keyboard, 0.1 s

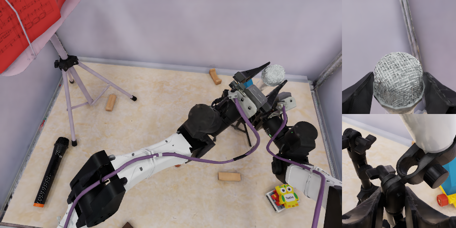R 260 621 387, -45 -2 89, 89 0 45, 21. L 239 397 330, 72 -57 41, 61 23 -75, 51. Camera 797, 0 87 49, 100 0 0

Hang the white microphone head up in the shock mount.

R> x18 L> a1 r3 s2 x18
